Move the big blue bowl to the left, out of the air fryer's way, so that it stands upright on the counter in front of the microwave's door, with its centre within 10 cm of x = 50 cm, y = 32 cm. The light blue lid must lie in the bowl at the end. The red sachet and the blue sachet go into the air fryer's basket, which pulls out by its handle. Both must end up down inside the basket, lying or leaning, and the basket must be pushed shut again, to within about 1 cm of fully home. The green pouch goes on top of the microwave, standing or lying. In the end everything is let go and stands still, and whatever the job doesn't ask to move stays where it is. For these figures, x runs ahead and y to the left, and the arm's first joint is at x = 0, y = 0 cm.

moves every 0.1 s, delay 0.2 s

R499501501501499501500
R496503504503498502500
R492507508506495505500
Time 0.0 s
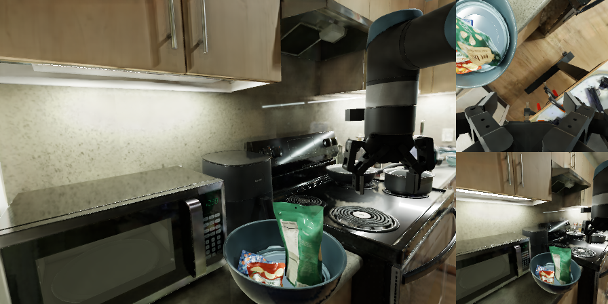C508 R573539352500600500599500488085

R487512512510491507500
R483516516514488510500
R479518519518484512500
R475518521522481513500
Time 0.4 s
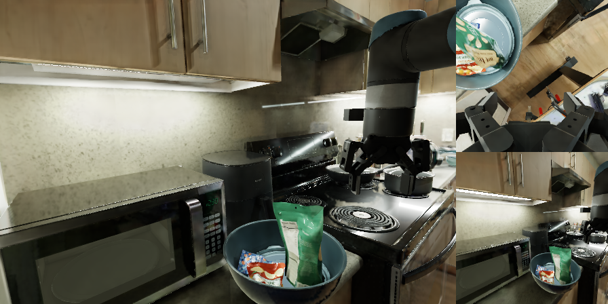C508 R571541354496600506600505494085

R473517522526478514500
R471515521529475513500
R471512518532474512500
R471508514534473511500
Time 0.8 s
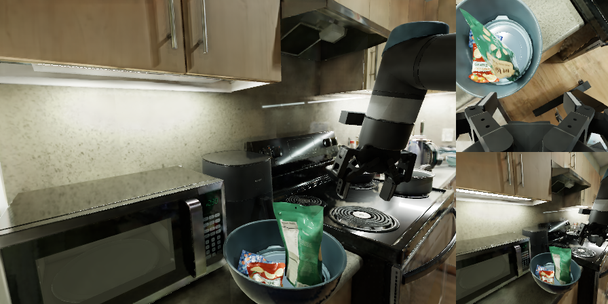C508 R565544360482596523598515512085

R473505508535473509500
R475502503535474507500
R477500498534476505500
R480499495531478503500
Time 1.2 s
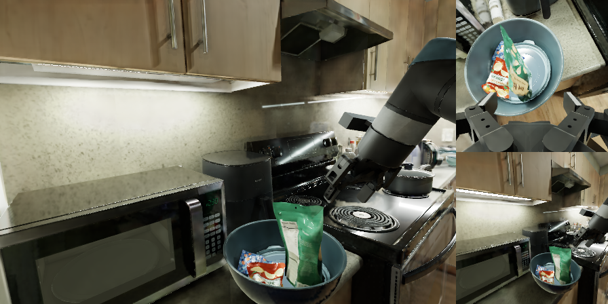C508 R558546363467584544591516538085

R483498492528481501500
R487498492523485500500
R491499492517489500500
R494500494511493500500
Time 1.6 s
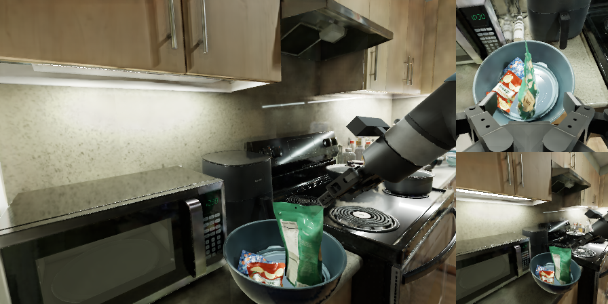C508 R553545362456570557582506557085

R497501496506496500500
R499502498503498500500
R500502499
R500503499
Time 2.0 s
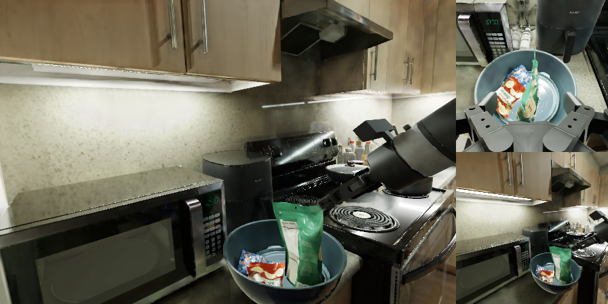C508 R552545361453564560579500562085

R500502499
R500502499
hold
hold
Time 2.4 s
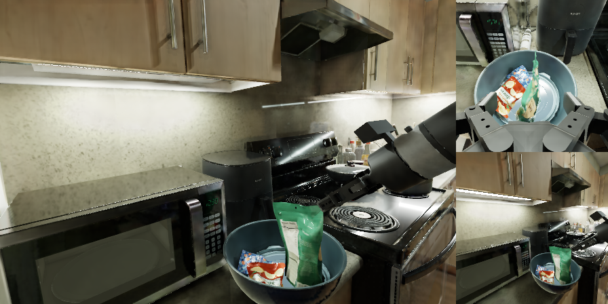C508 R552545361452564560578500562085

hold
hold
R497503504500500500466
R494507508500501500466
R492511511500501500466
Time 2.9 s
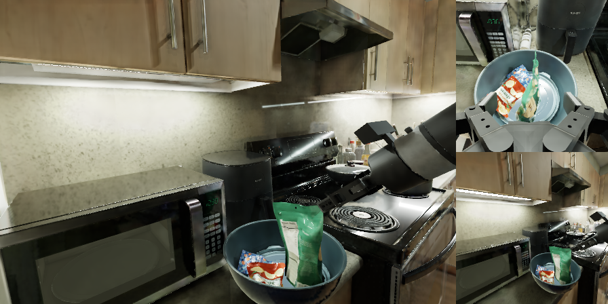C508 R552545361452564560579500562085

R490514513
R489515514500501500476
R488516515500501500490
R489514513
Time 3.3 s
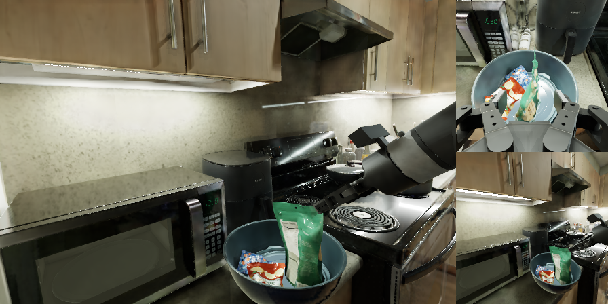C508 R550548364453564561579500561051

R489515513
R489515513
R488515514
R488515515
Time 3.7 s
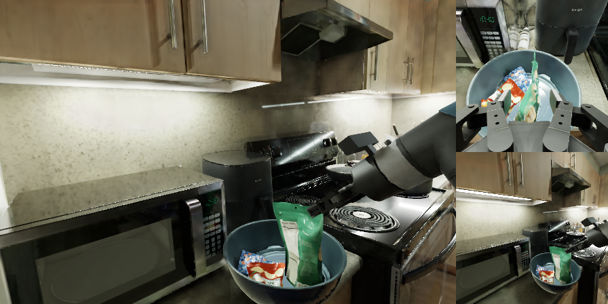C508 R547551367453564561580500561051

R487515516
R487514516500501500500
R489512514
R492509511
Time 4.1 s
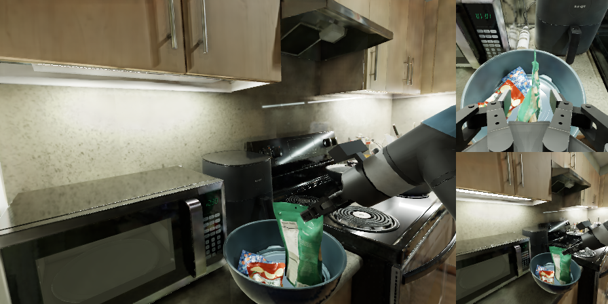C508 R545555370454564561580500561051

R494505507
R496502505500500500460
R498500503500500500460
R498499502500500500460
